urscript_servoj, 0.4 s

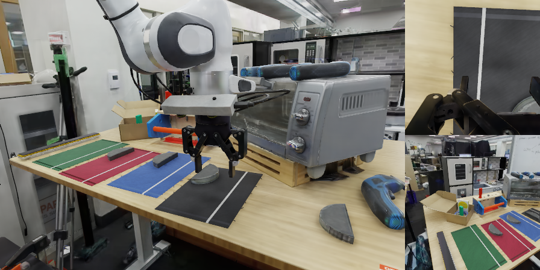R joints 4 4 -22 -144 1 146 -27, 436 -145 67, -3 -1 -100, -12 99 -1, 72. Camera -16 -410 305, 81 52 -28, 53 -85 -5
servoj([0.0740, 0.0671, -0.3815, -2.5092, 0.0154, 2.5553, -0.4673])
rq_move(38)

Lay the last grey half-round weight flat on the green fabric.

servoj([-0.0224, 0.1207, -0.4372, -2.4520, 0.0887, 2.5653, -0.6947])
